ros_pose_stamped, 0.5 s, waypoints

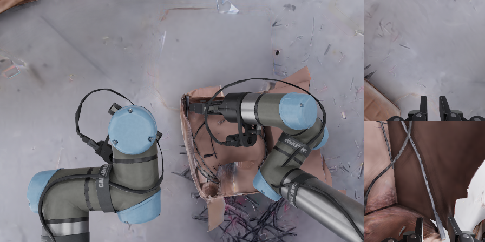R 524 31 153, 25 69 -68, 10 68 73, 33. L 525 190 252, 10 21 -97, 75 63 21, 18. Camera 464 15 1062, 4 8 -100, -27 -96 -8
right_pose: {position: {x: 0.5239, y: 0.0306, z: 0.1527}, orientation: {x: 0.098, y: 0.911, z: 0.389, w: 0.096}}
right_gripper: {position: 0.0334}
left_pose: {position: {x: 0.5245, y: 0.1900, z: 0.2520}, orientation: {x: 0.417, y: 0.901, z: 0.116, w: 0.003}}
left_gripper: {position: 0.0178}

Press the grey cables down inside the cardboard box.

right_pose: {position: {x: 0.5275, y: 0.0385, z: 0.1459}, orientation: {x: 0.089, y: 0.913, z: 0.387, w: 0.096}}
right_gripper: {position: 0.0182}
left_pose: {position: {x: 0.5245, y: 0.1901, z: 0.2519}, orientation: {x: 0.417, y: 0.902, z: 0.116, w: 0.002}}
left_gripper: {position: 0.0180}
